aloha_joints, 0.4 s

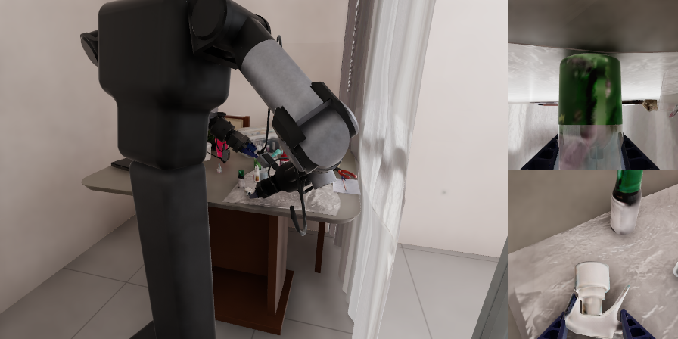R joints 2 -51 29 -101 78 -48 -3, 216 -112 14, 11 84 -53, 99 -13 -1, 40. L joints -33 31 -25 -69 93 52 -15, 456 42 60, 28 -76 -58, 94 35 0, 42. Camera -519 -638 442, 76 55 -35, 59 -81 0
[-0.568, 0.543, -0.430, -1.213, 1.620, 0.904, -0.268, 0.40, 0.036, -0.888, 0.498, -1.767, 1.354, -0.832, -0.051, 0.39]

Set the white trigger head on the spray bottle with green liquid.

[-0.525, 0.579, -0.428, -1.280, 1.645, 0.947, -0.236, 0.00, 0.053, -0.930, 0.484, -1.836, 1.360, -0.822, 0.001, 0.00]
